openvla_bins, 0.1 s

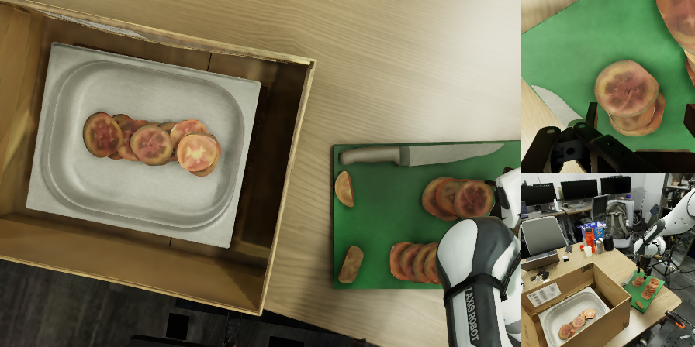R 343 55 1180, -14 -11 98, -45 89 4, 78. Camera 1256, -6 12 -99

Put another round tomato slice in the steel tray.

128 128 128 128 128 128 239
